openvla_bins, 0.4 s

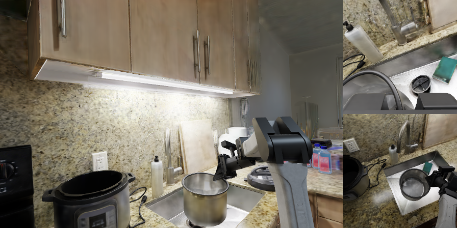R 208 306 776, -63 46 62, 77 34 54, 9. Camera 576, -4 -100 1

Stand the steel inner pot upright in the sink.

130 170 127 129 128 129 0
